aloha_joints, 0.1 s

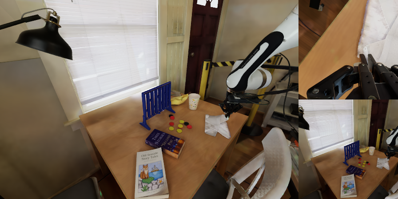R joints -28 16 -17 -141 11 157 18, 330 -347 62, 0 0 -100, 95 30 0, 9. Camera 469 435 537, 42 -78 -46, -89 -45 -5
[-0.494, 0.278, -0.289, -2.466, 0.200, 2.744, 0.321, 0.10]

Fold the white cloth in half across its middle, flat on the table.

[-0.525, 0.347, -0.256, -2.460, 0.236, 2.803, 0.262, 0.00]
